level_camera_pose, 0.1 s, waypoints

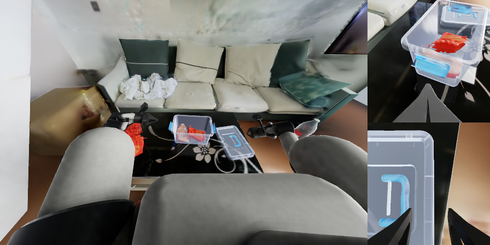R 462 560 447, -9 84 54, 99 -1 17, 40. L -180 470 483, 86 42 30, 33 1 -94, 0. Base. Camera 668, 0 71 70, 100 0 0
R615640362491584554599499517040 L455617371586542530533501406000 B500500500

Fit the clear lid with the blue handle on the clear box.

R615642362491584554598500517040 L455620371586542530533501406000
